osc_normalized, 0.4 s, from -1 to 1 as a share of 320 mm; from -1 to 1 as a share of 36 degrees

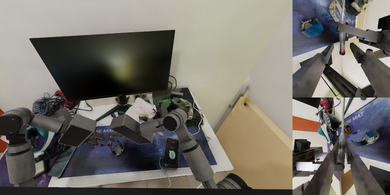R 447 157 203, 23 74 -63, 0 -65 -76, 13. L 413 166 206, 6 -76 -65, 1 -65 76, 39. Base. Camera 143 3 716, 74 1 -68, 1 -100 0

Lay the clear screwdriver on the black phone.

[0.000, 0.000, 0.000, 0.000, 0.000, 0.000, 1.00, -0.001, -0.001, -0.001, 0.000, -0.003, 0.003, 1.00, 0.000, 0.000, 0.000]
